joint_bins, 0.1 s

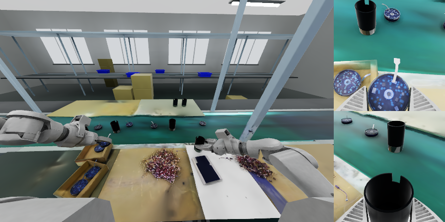R joints -96 -35 20 -133 17 -48 45, 324 -203 64, 61 55 -58, 67 -74 0, 66. L joints 105 56 -51 -128 -127 71 55, 276 403 134, 58 -5 -81, 6 -99 11, 62. Base. Camera -121 26 574, 87 0 -49, 0 -100 0

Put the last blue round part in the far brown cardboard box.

128 128 128 128 128 128 128 55 140 126 115 128 128 130 127 46 128 128 128
